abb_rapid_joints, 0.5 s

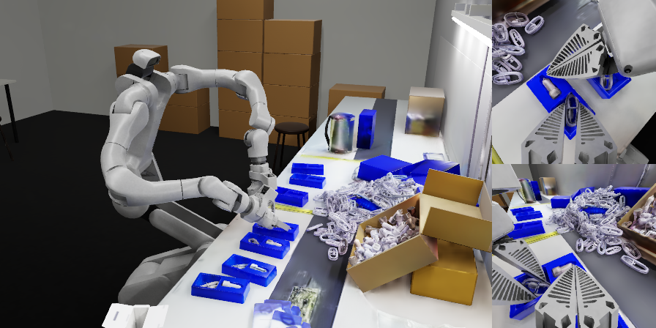R joints -70 -54 -12 -111 33 -36 33, 407 -155 46, 52 60 -61, 76 -65 0, 0. L joints -23 9 113 -84 -126 48 29, 324 -115 27, 15 -21 -97, -80 -60 0, 27. Base. Camera 541 -1634 836, -18 92 -34, 98 19 0
T_ROB_R: MoveAbsJ [-69.9,-54.1,-12.3,-110.5,33.0,-35.6,32.6], vmax, fine, tool0;
T_ROB_R: g_MoveTo 0.0;
T_ROB_L: MoveAbsJ [-22.6,8.7,112.7,-83.8,-125.9,48.0,29.0], vmax, fine, tool0;
T_ROB_L: g_MoveTo 27.2;
Set_base [0.0,0.0,0.0];

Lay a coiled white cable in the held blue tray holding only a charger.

T_ROB_R: MoveAbsJ [-69.8,-54.2,-12.4,-110.5,33.2,-36.0,32.8], vmax, fine, tool0;
T_ROB_L: MoveAbsJ [-22.5,8.9,112.7,-83.8,-125.6,48.0,29.1], vmax, fine, tool0;
T_ROB_L: g_MoveTo 42.2;
Set_base [0.0,0.1,0.0];
